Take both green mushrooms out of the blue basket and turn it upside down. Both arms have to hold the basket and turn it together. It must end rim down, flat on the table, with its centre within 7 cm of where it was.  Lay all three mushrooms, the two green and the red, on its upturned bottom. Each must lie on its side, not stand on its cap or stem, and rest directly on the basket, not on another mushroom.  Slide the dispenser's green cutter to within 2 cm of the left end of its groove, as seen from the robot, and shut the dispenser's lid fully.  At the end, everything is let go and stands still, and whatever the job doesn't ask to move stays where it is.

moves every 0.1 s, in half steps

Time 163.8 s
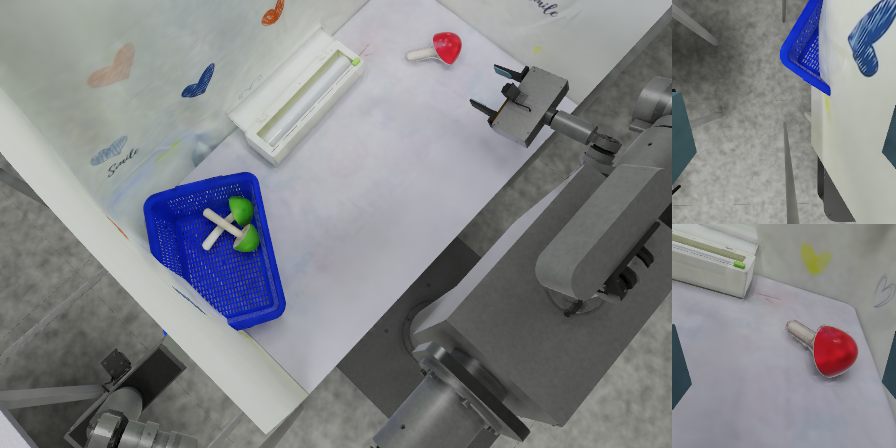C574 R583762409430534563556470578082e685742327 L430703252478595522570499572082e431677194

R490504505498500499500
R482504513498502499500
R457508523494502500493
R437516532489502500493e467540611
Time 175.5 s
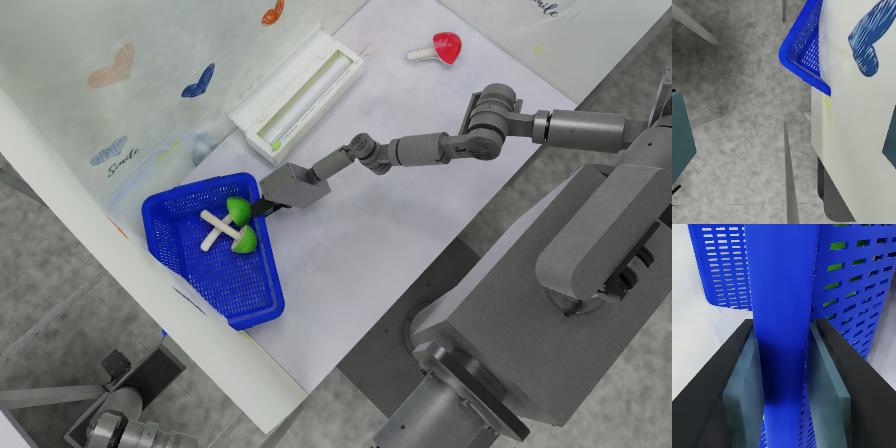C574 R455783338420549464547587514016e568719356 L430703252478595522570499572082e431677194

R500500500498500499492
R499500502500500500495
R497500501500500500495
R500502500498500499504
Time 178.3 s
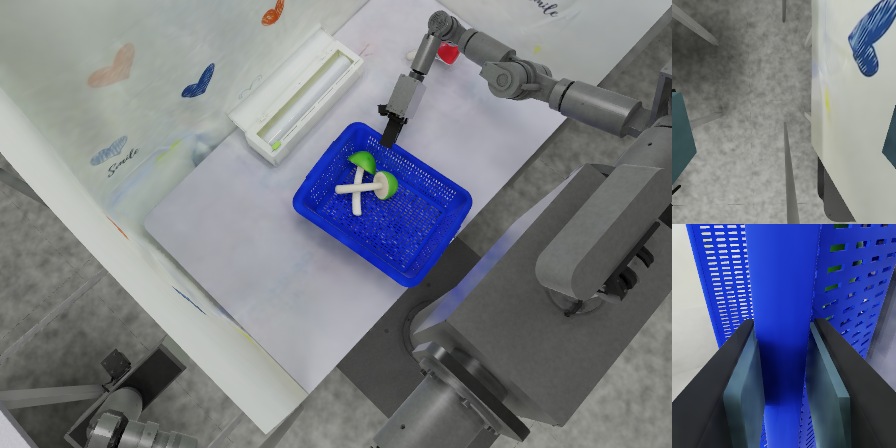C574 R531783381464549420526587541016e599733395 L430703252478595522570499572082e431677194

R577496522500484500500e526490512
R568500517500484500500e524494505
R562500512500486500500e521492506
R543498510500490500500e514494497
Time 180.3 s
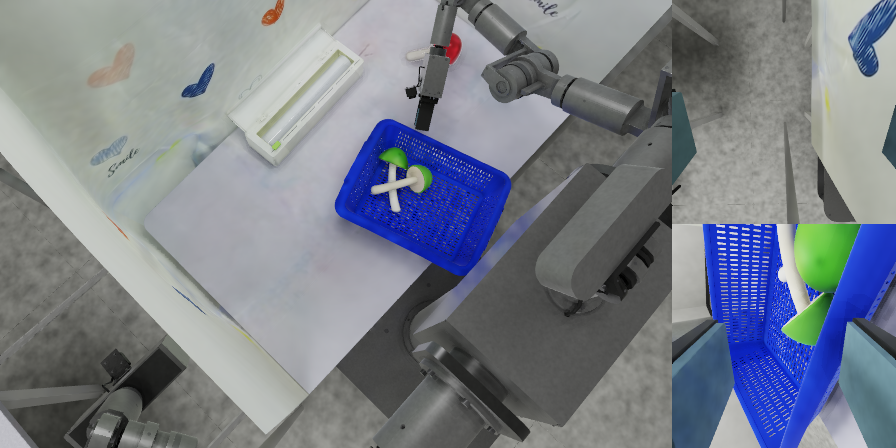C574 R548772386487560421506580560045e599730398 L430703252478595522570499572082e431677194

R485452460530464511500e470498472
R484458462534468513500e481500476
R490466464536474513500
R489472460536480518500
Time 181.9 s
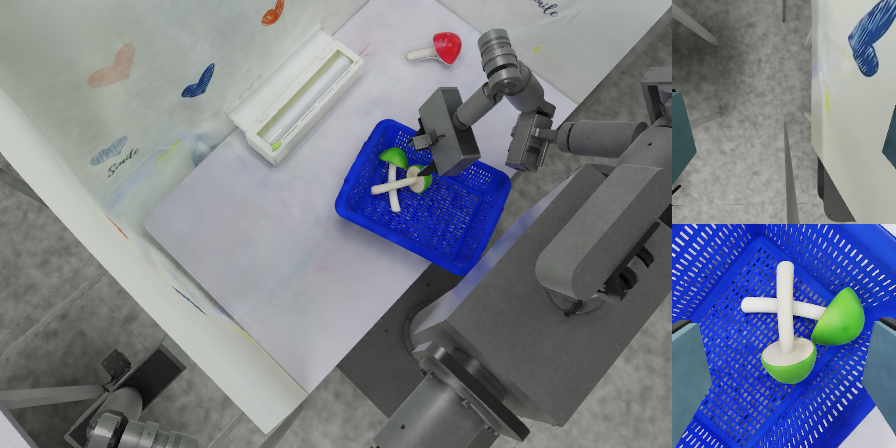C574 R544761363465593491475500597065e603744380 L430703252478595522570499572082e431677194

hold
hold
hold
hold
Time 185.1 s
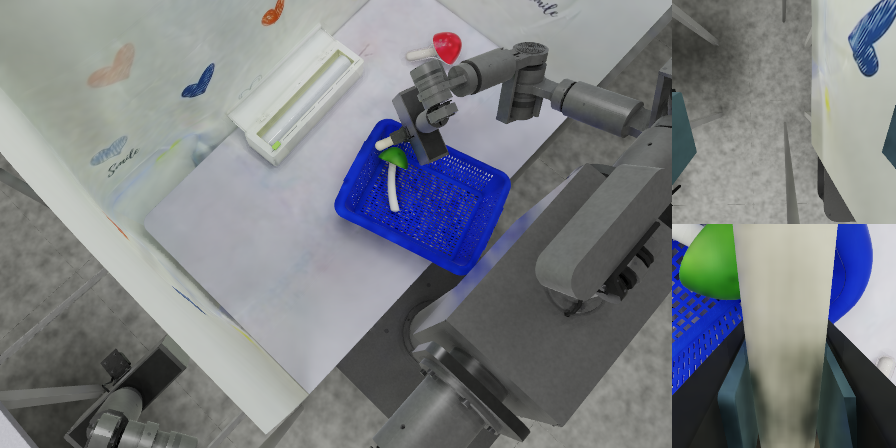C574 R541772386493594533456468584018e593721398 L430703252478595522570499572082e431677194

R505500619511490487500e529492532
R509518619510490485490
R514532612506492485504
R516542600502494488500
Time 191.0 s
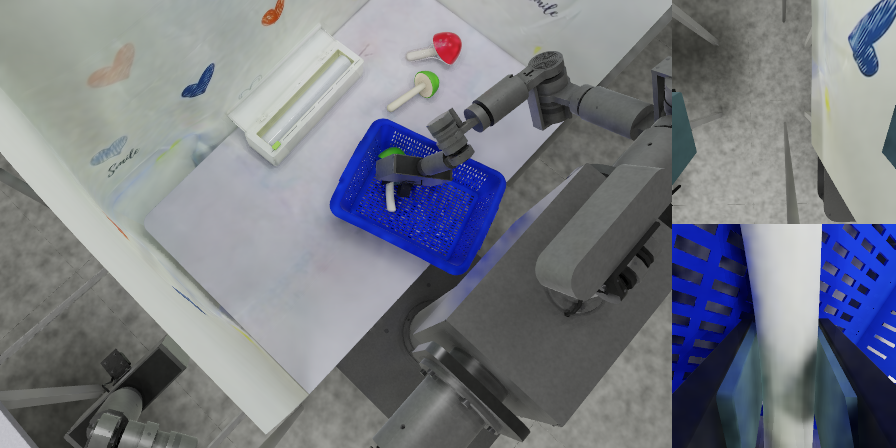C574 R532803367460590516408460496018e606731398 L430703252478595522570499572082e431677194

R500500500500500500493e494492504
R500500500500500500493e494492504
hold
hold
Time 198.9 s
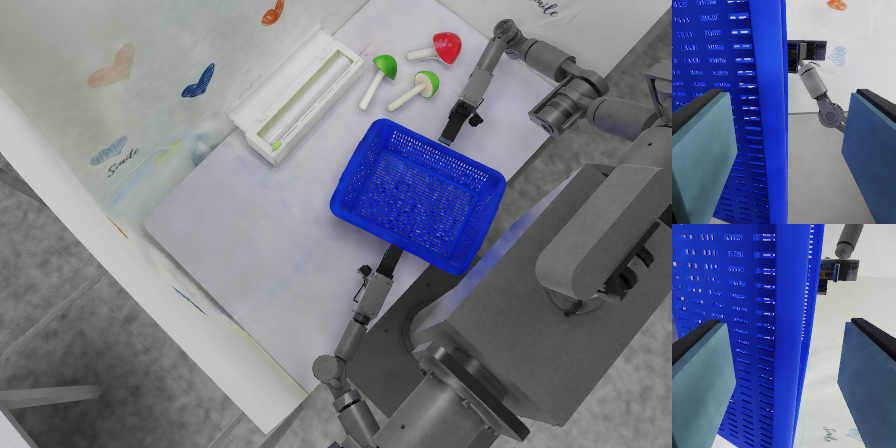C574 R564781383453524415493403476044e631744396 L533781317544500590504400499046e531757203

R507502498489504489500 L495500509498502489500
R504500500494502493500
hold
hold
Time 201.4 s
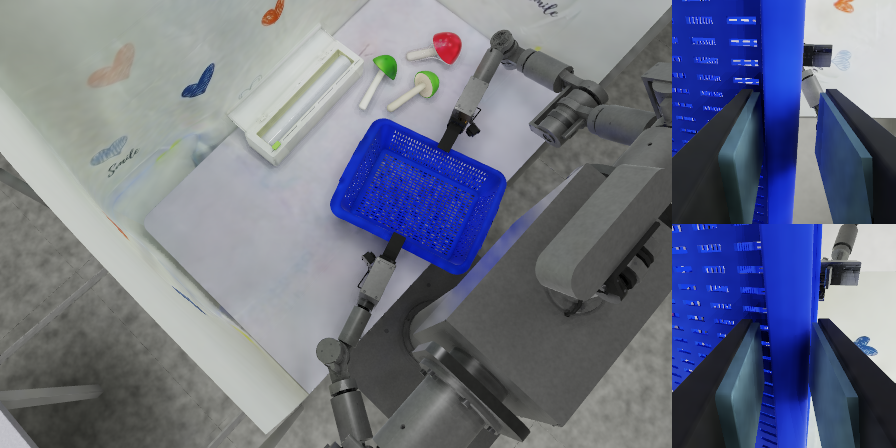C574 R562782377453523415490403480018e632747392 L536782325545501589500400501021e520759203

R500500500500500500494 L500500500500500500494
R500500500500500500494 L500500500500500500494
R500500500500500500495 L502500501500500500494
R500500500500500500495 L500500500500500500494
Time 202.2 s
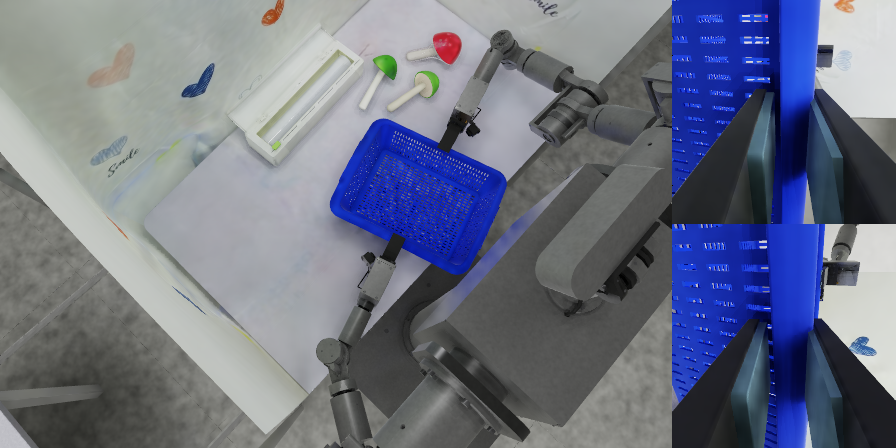C574 R562782377453523415490403480013e632747392 L536783325545501590501400501012e520759203

R500494500 L500492500500500500507
R503486499500500504500 L500486500502500505500
R503478499504500508500 L503480499504500508500
R502474501507500511500 L503474499507500511500e481500487
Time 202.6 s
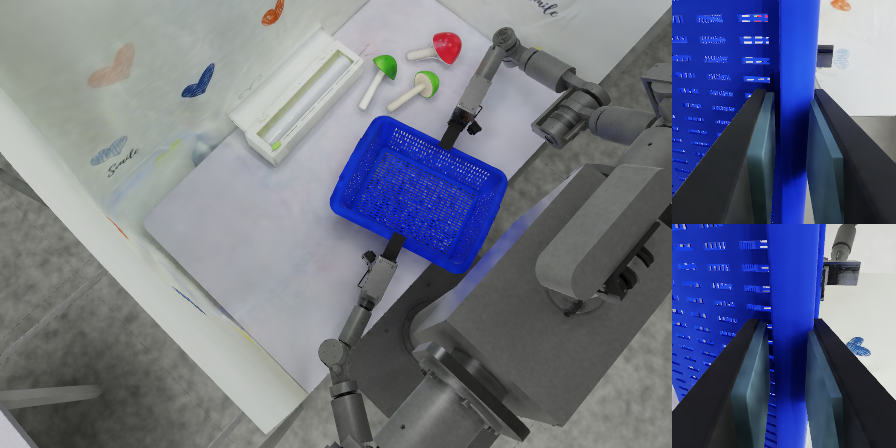C574 R562780377452523415492403478013e633748391 L536780325545501590503400500012e520759202

R503470499509500516500 L504468500509502516500e478500485
R503466499511500521500 L505468498511502523500
R504464500512500526500 L503464499512500526500
R505464498515500529500 L504462500515500529500
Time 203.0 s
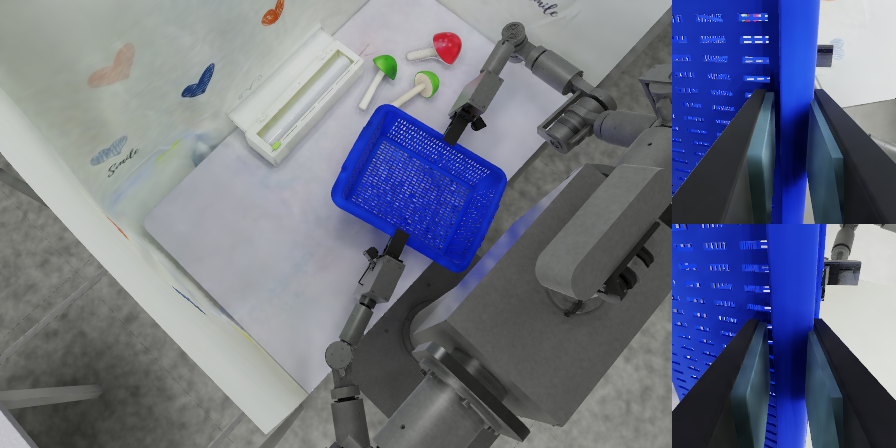C574 R563771377448521417510405469013e638750388 L536771325545501589522403491012e517759199

R505462498516500532500 L505460498518502532500
R504462500518500537500 L505462498519502535500
R504464500520500539500 L504464500520500539500
R505466498521500540500 L504466500521500542500
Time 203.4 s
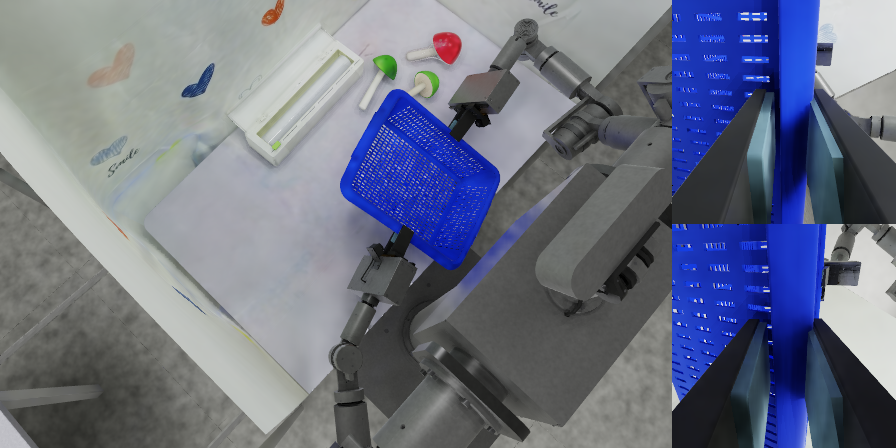C574 R564763377443518420535417456013e642752385 L537763324545501589548415477012e516759198

R503468499523500543500e523504489 L504468500523502543500e482500496
R503476499523500547500e521504489 L503474499524502545500e478500496
R505482498525500548500 L503482499525500548500
R505486498525500548500 L504488500524500550500
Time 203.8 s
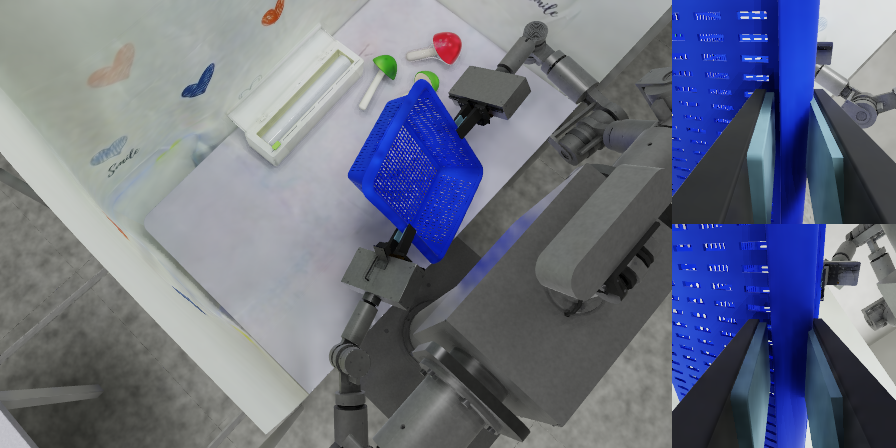C574 R564758377437511423561445443013e645753382 L538758324545501589574443463012e513759197

R503492499524500550500 L504494500524502550500
R503496499525500552500 L503496499528502551500
R503498499527500553500 L503500499527500553500
R501498498527500553500 L503500499527500555500
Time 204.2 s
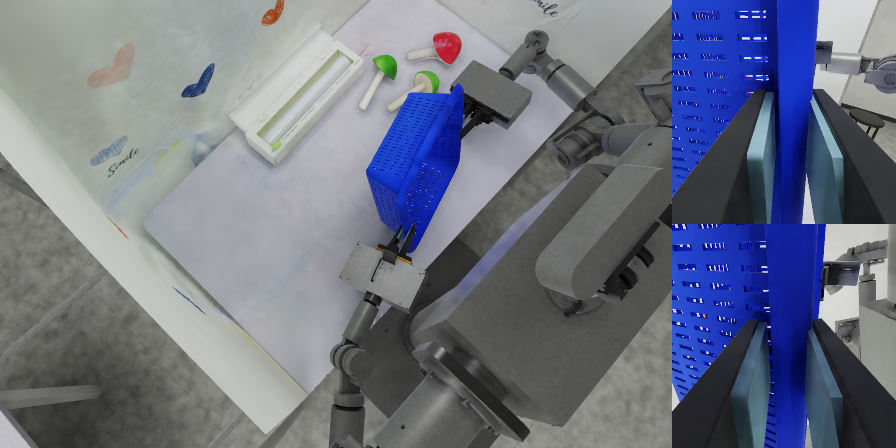C574 R565757377435501424575486436013e644755379 L538758324545501589588485455012e507759196

R501498498527500553500 L503500499527500553500
R500498500527500553500e497498503 L501500498527500553500e457498501
R500498500525500552500e493496508 L501502498527502553500e456496503
R501502498526500550500 L500502500527502553500
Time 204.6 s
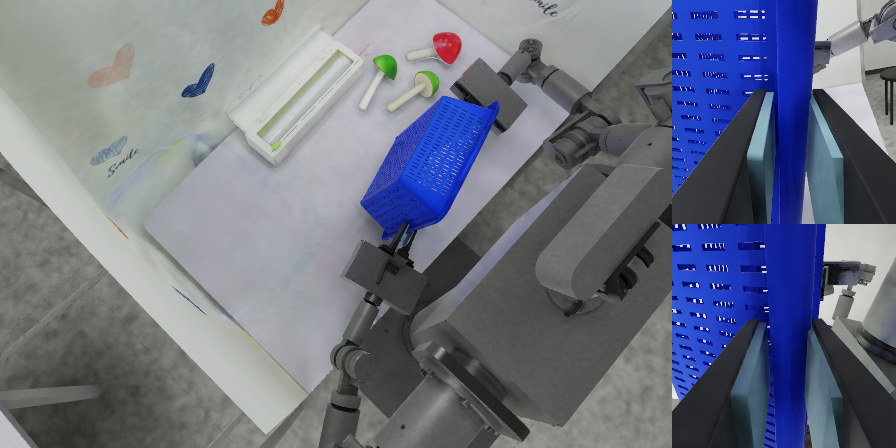C574 R565757377437492423573526437013e642755379 L538757324546500589586526456012e501758196

R500500500526500550500 L500500500527500553500
R500498500526498550500 L500500500525502552500
R498498499527496548500 L500502500522502551500
R497504501530492545500 L500506500520504550500
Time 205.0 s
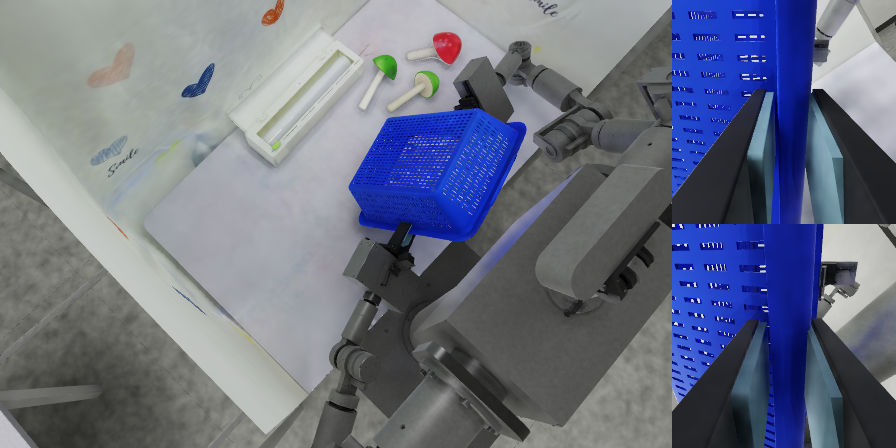C574 R565757377444485419554568450013e636753383 L538758324546502589564569465012e495757197

R497510501533488542500 L501512498518508549500e471496508
R497518503535488537500 L501520498512508549500e480498508
R497526503538488531500 L501526498508506548500
R497532501541486528500 L501532498504508546500
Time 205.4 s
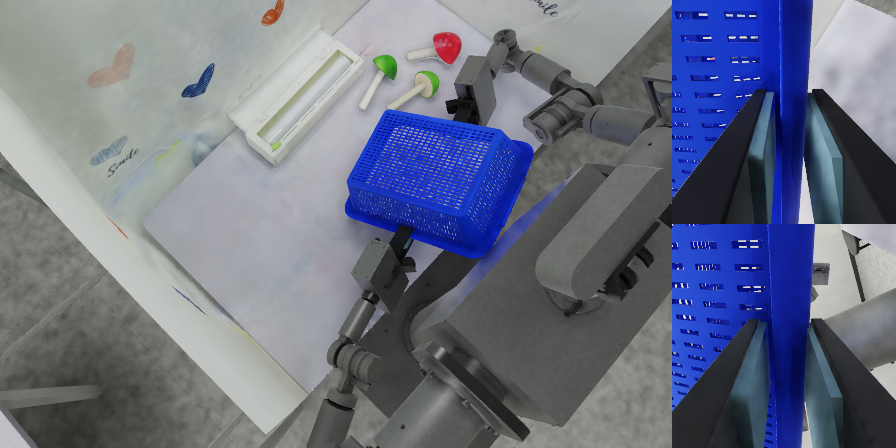C574 R565762377455495411535591477013e629748391 L539764323549514586531589468011e493757198

R497536503541486526500 L498538499502506546500
R496542505541490522500 L497540501499504542500
R497546503541492517500 L500544500494504538500
R497550503541492511500 L498546499491502535500
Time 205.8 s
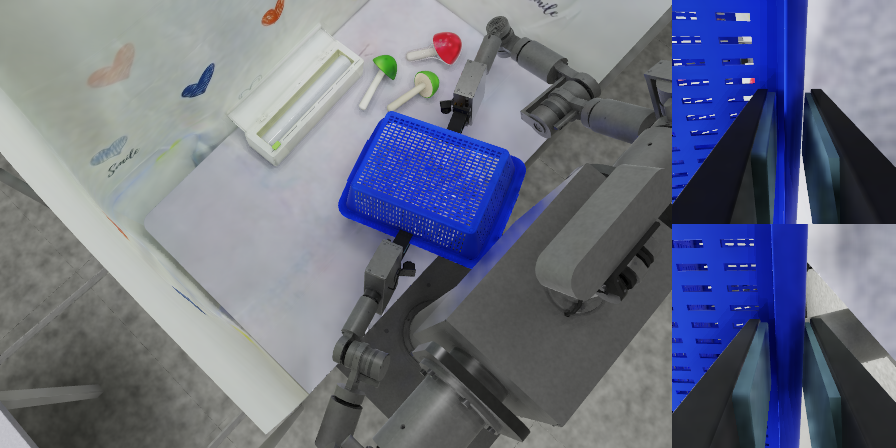C574 R564772378462519410522597511013e628745394 L538774323545532583499593464010e498758200

R497552503540492508500 L498548499490500533500
R499552502537494505500 L500548500488500527500
R497552501536496501500e522504498 L501550498485500522500
R497552501532496495500e517502500 L503548499483500517500
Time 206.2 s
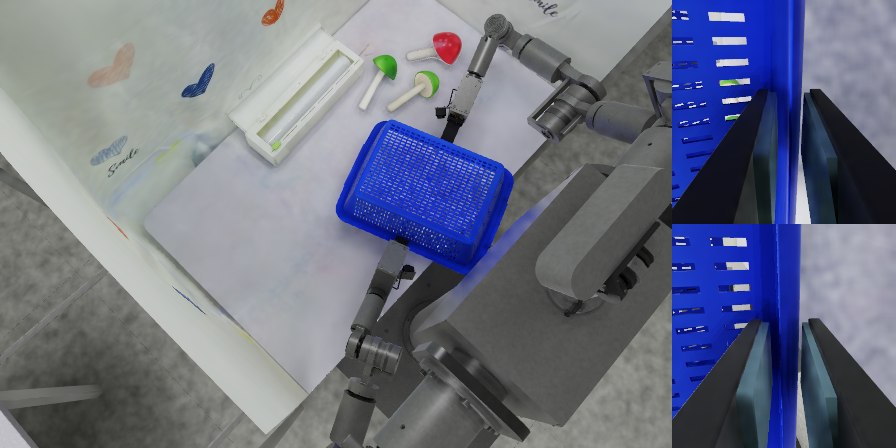C574 R563784379465544417520590539011e631746394 L537786322537550578481586454009e504759203

R502552501527496491500 L502548501482498513500
R499548502525496490507 L499546502484498509507
R497546501522496491500 L501544498485498507500e500500523
R497540501520498492500 L500538500486498508500
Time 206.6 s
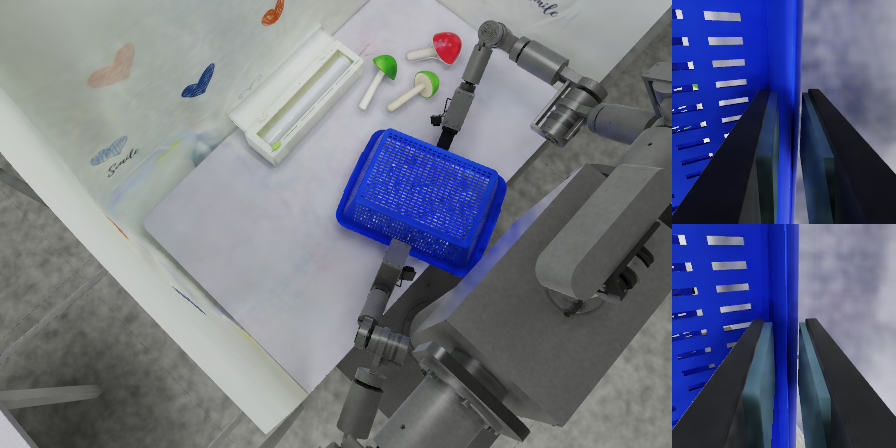C574 R563795380470561426526579555009e631746393 L537796322532562572476578443008e506759207

R498536499515498493507 L500536500487500506500
R498530499510498495500 L500530500492500504500
R498524499508498496500 L500524500495500502500
R498516499504498500507 L502516501
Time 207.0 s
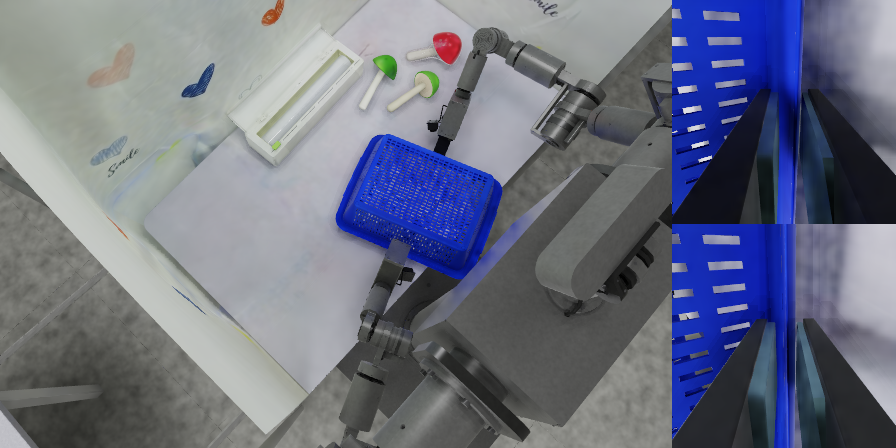C574 R563801380474567431528574561008e631747392 L537802322530567568473574438008e507760210

R498510499 L499510502
R500504500 L500504500
R501500498500500500507
hold
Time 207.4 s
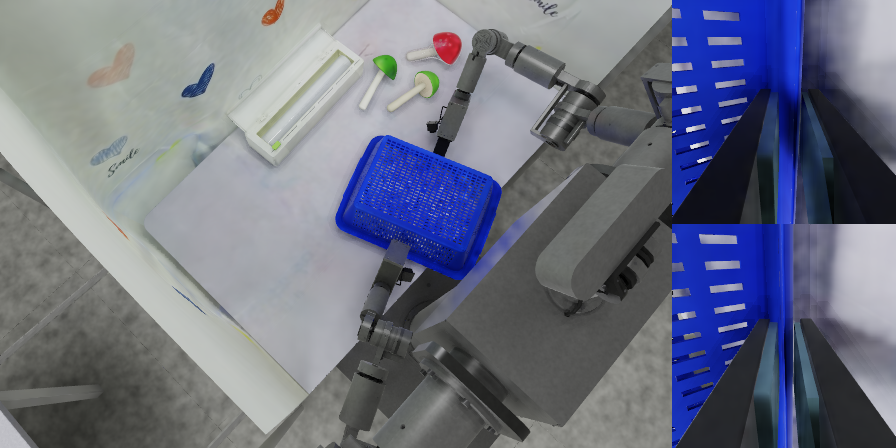C574 R563802380474568431528573562005e630747392 L537803322530568568473574438008e507760210

hold
hold
R501498503 L499498497
R502496507 L496498494
R504494512 L495496490
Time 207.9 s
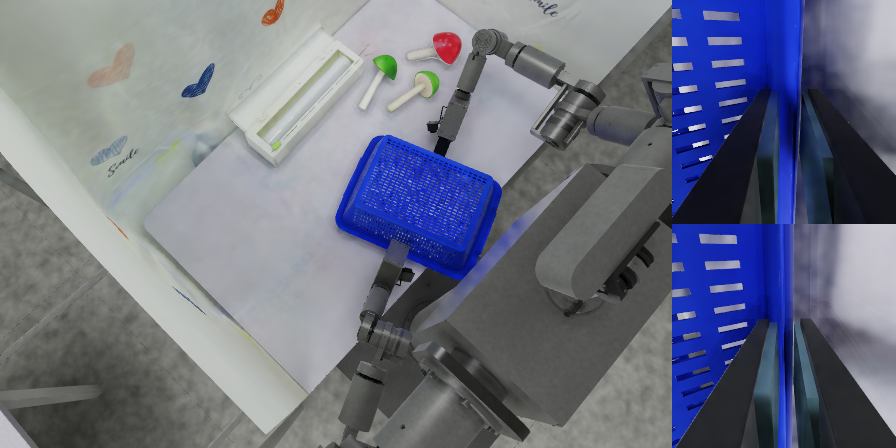C574 R563802380474567431528574561005e630747392 L537802321530567568473574439008e507760209

R505494515 L494494487
R506492519500500500514 L492492482499500502514
R507488522 L491490479
R509482522502500501496 L491482479500500500496
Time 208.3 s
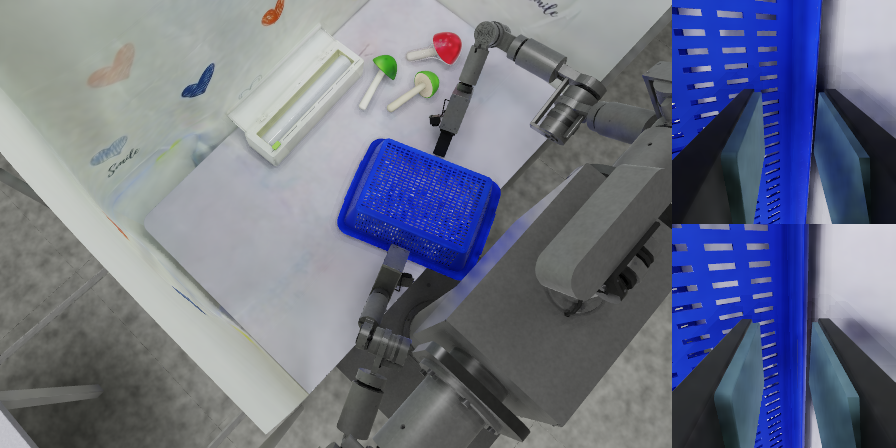C574 R564800383474567431528574561019e630745394 L536800318530567568473574439021e506759206

R508476524501500503494 L489476477500500500494
R508478520499500502512 L492478482500500500512
R504480517500500500513 L493482485500500500513
R503490510 L496490492
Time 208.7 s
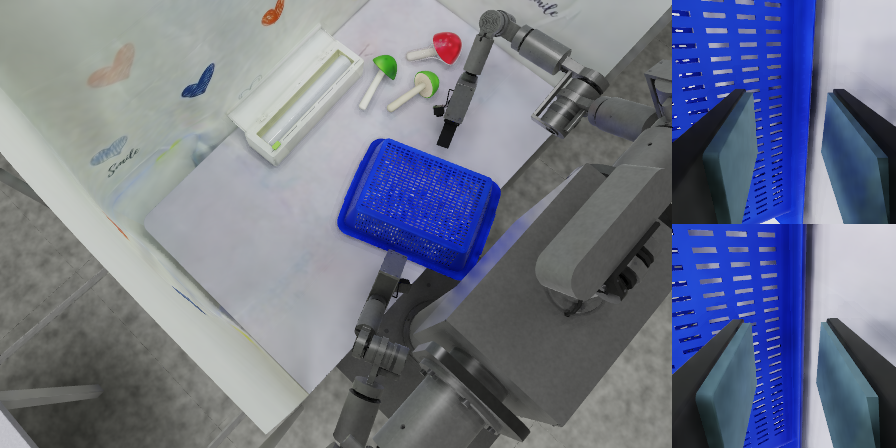C574 R566796387474567431527574562025e631743397 L534795314530567568473574439028e505759203

R501496503
hold
hold
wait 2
R489494511508494501500 L500494494
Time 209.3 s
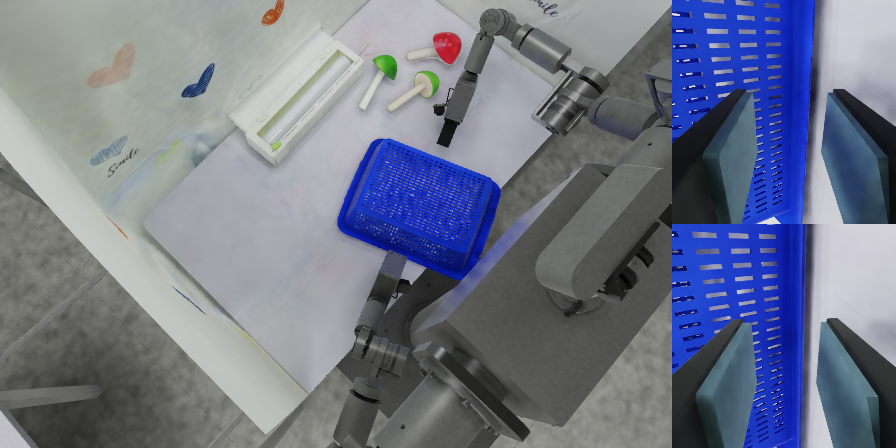C574 R566795388474567431527574562025e631743397 L534795314530567568473574439028e505759203

R479486522518486504500 L500486487
R459472540533474508500 L500472472
R445464556548464509500 L501458458
R444466552549456512508 L505454446505500498500
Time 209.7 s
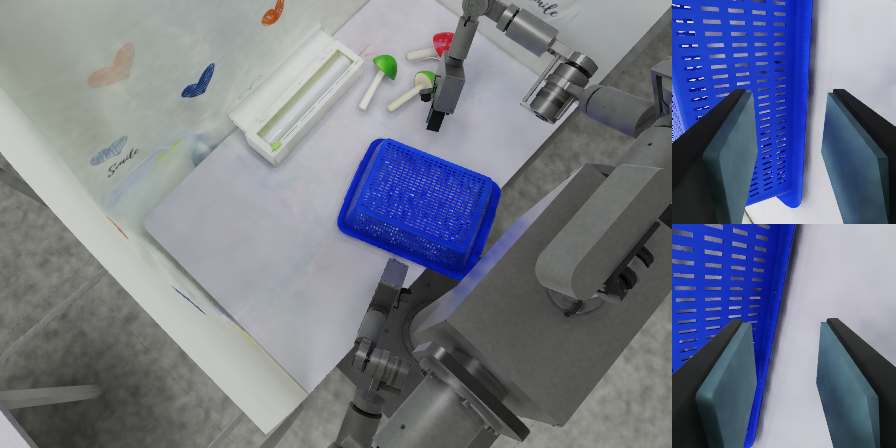C574 R557789398483584448507554584028e622736402 L534788307530566569474575439028e505758195

R449470541546452513508 L508454439510500495500
R454476532544452514512 L511466430518500492500
R455480528544450514509 L515472426526500488500
R457480529545450512511 L516484429521500489500
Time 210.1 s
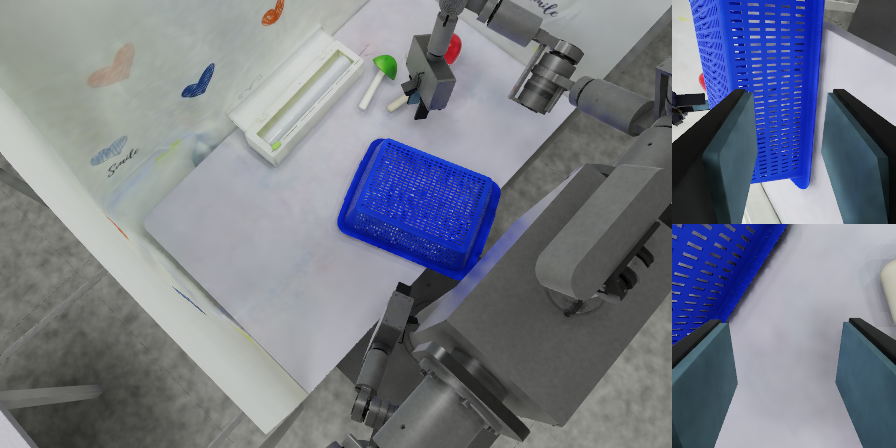C574 R547785405489596474468521592045e612729405 L537779293534552578480586452028e506751174

R455478528544450514509 L515488437521500491500
R455480528542450513512 L510494457515500493500
R455480528545450512509 L507500470508500495500
R454480526545450512508 L503500486
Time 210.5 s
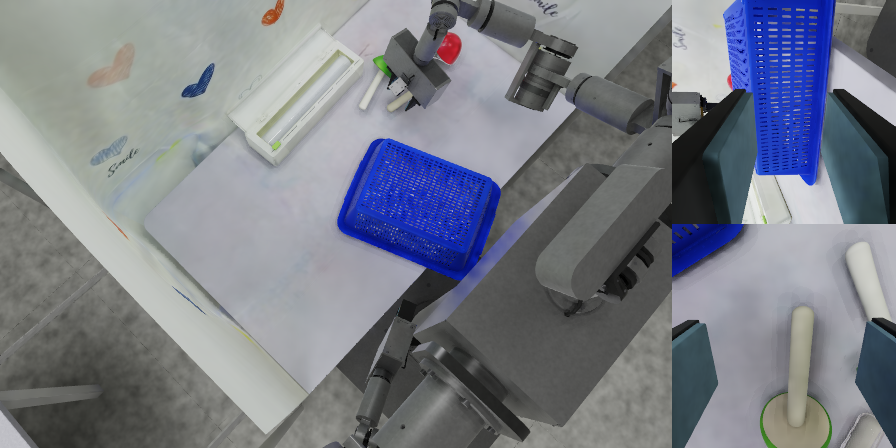C574 R537780412484599503434487574061e608726405 L539777285536541584484591462028e505743161

R454482526545450512506
R457490523540462506500 Le489502502
R459496519536474501500 Le486502503
R476498508522486499500
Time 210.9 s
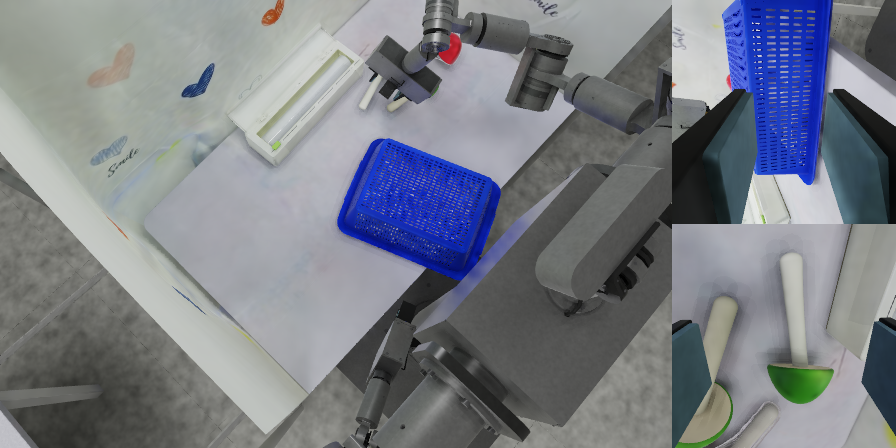C574 R529779417477594525419467548065e606725405 L538777284536541584484591462028e504742161

R494500498
hold
hold
R500506506
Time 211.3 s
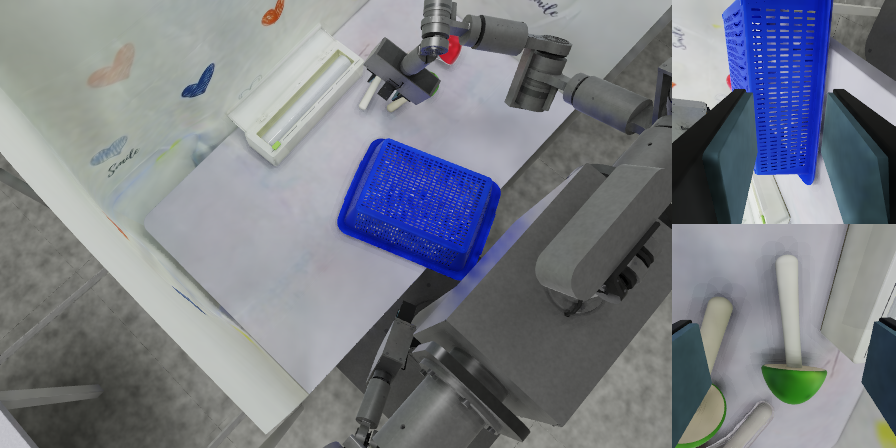C574 R528779417476593526418466547065e605725404 L538777284536541584484591462028e504742161

R500514513
R497530525500500500491
R496544535500498500491
R495554541498498499486
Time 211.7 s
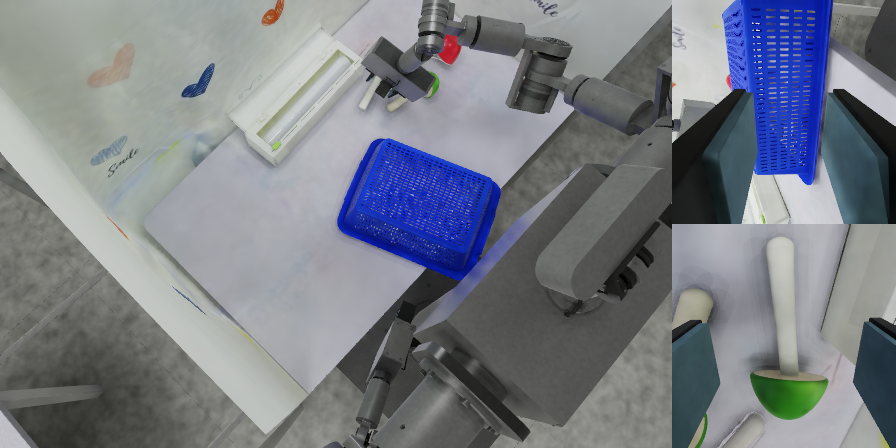C574 R527786423476593526418466546054e606726404 L538777284536541584484591462028e504742161

R496562545498500499489
R496560539500500500493
R491554529
R493548519
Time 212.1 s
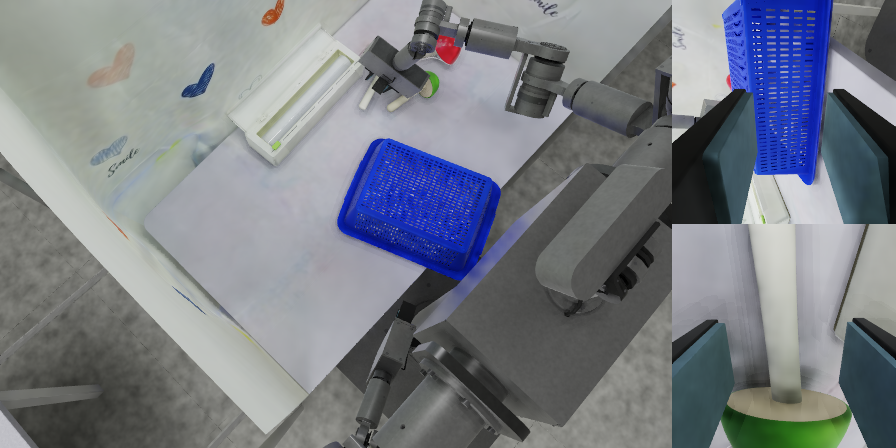C574 R526797431475593526418465546045e605727402 L538777284536541584484591462028e504742161

R491542512
R493532508500500500492
R494522504498500499492
R495512502498500499482
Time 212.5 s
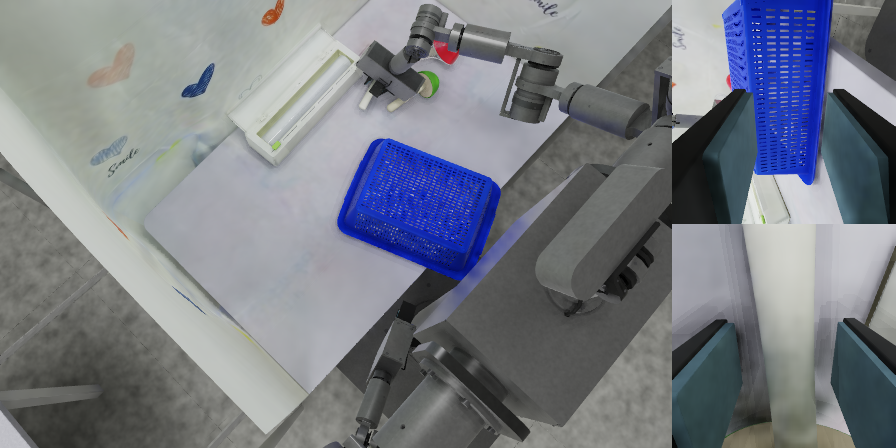C574 R525805433476594526418466546033e602727400 L538777284536541584484591462028e504742161

R496504499500500500484
R500502500500500500482
R500502500500500500487
R500500500500500500493
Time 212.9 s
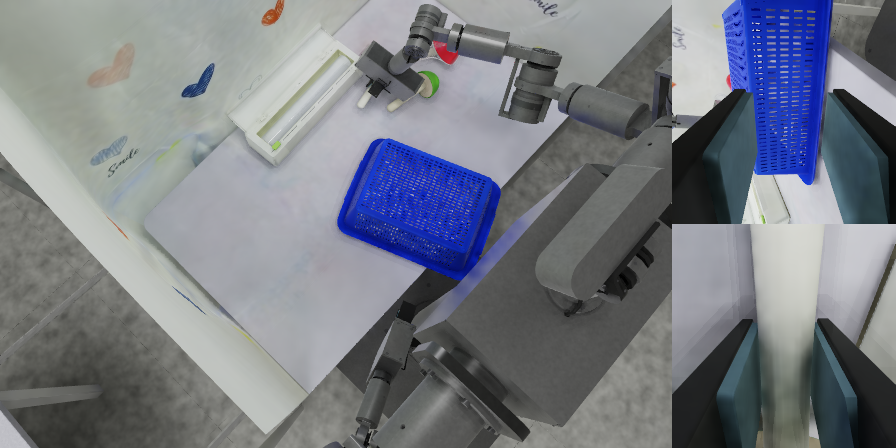C574 R524805433476594526418466546018e601727399 L538777284536541584484591462028e504742161

R500500500500500500493
R498500499500500500493
hold
hold
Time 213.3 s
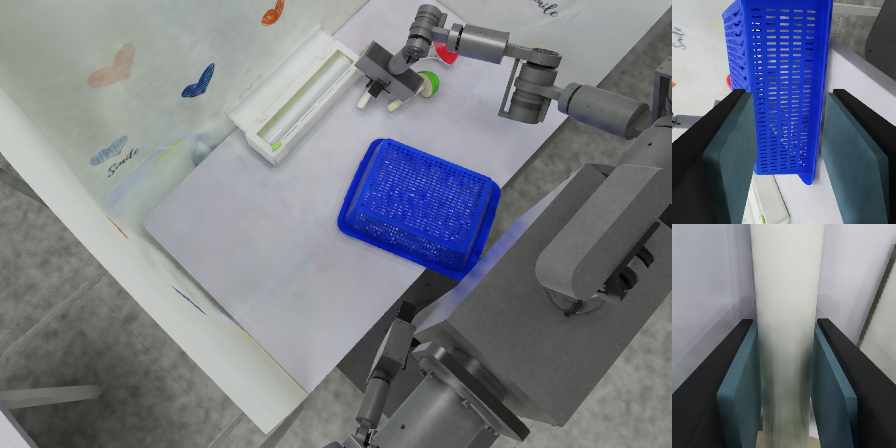C574 R524805433476594525418466546018e601727399 L538777284536541584484591462028e504742161

hold
R500484500
R500468500
R498452471502502501490
R501442445502506501490
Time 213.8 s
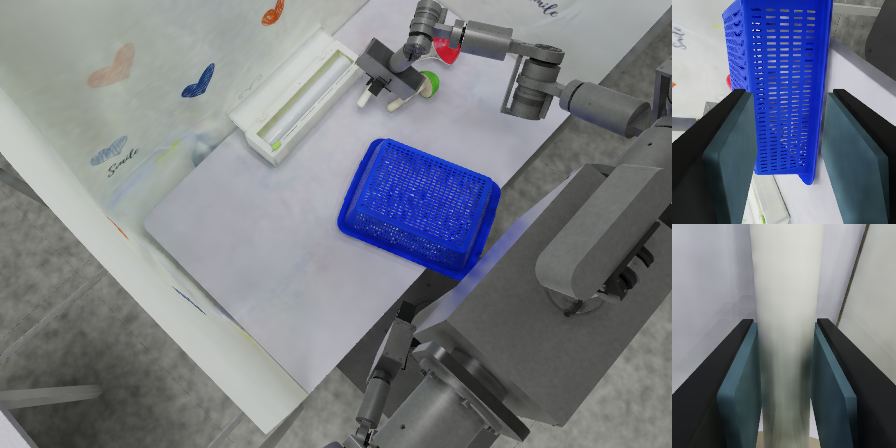C574 R524797428476594526419466547018e602727401 L538777284536541584484591462028e504742161

R500438421499506502504
R500442404499508502500
R502444398500504504490
R504444397e493496497
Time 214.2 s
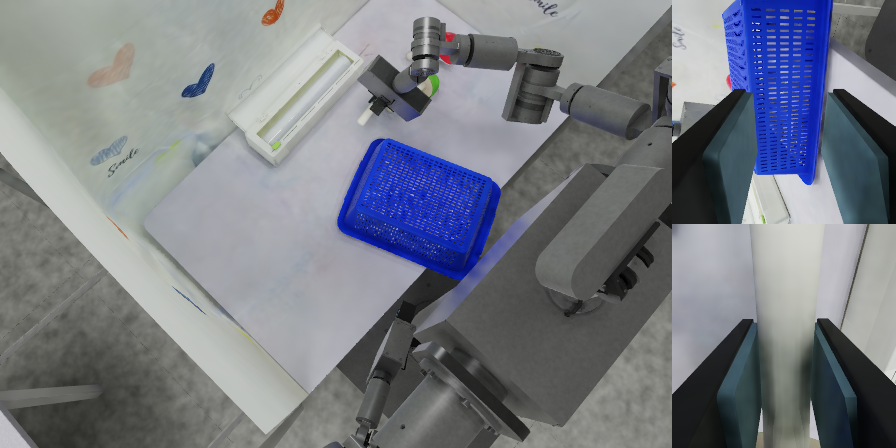C574 R525784408476593527422465551018e602728399 L538777284536541584484591462028e504742161

R507444396500494506504e494494500
R510446399500490511500
R514460399500488506490
R514470399501486503490
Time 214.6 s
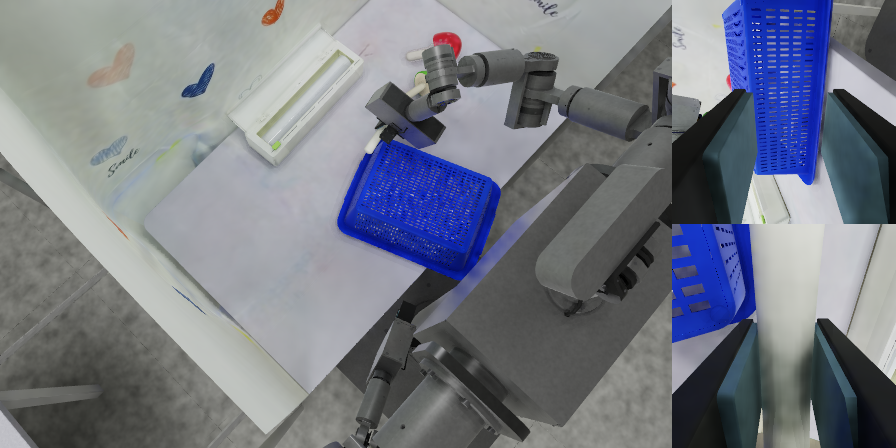C574 R527774386470592525420461546018e599728397 L538777284536541584484591462028e504742161

R516486399503484499504
R517498397502480494500
R519508404501480492490e466496470
R516512410501482492490e464494470
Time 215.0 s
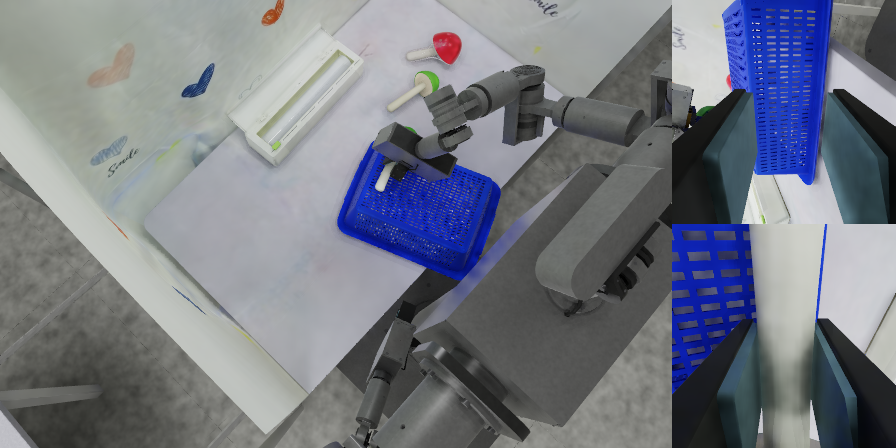C574 R531775365471593523413465534018e594730390 L538777284536541584484591462028e504742161

R511518442502488494504
R506524468501492496500
R503520486501498498514
R501514496
